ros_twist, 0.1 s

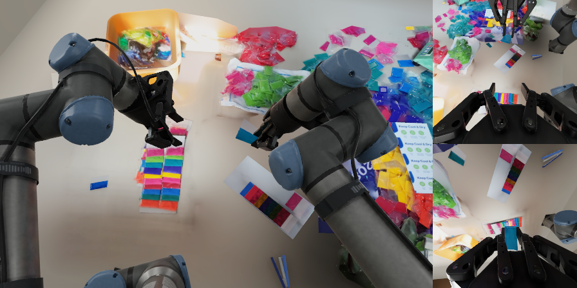R 443 23 343, -4 39 -92, -100 1 5, 29. L 398 222 378, 13 -49 -86, -97 -24 -1, 64. Camera 62 44 996, 46 11 -88, 23 -97 0

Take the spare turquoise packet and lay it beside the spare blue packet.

right_twist: {linear: {x: -0.009, y: 0.043, z: 0.038}, angular: {x: 0.05, y: -0.04, z: 0.12}}
right_gripper: {position: 0.000}
left_twist: {linear: {x: 0.007, y: -0.031, z: 0.027}, angular: {x: 0.05, y: 0.01, z: 0.01}}
left_gripper: {position: 0.065}
